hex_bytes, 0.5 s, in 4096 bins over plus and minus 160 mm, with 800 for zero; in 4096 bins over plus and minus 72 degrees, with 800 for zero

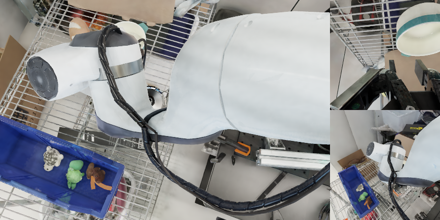R -92 622 374, 29 74 61, -91 0 42, 36. Camera 758, 0 96 29, 100 0 0

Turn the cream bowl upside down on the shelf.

8077FCA7B7FF694800992
